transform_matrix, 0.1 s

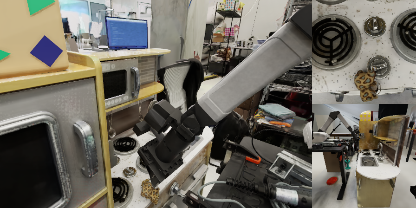R 473 87 166, 51 0 -86, -4 -100 -2, 46. Camera 240 398 562, 60 -71 -38, -76 -65 3
matrix: 0.858 -0.037 0.513 0.473 -0.041 -0.999 -0.003 0.087 0.512 -0.018 -0.859 0.166; gripper: 0.046

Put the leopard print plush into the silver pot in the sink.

matrix: 0.871 -0.039 0.489 0.466 -0.037 -0.999 -0.015 0.085 0.489 -0.005 -0.872 0.152; gripper: 0.047
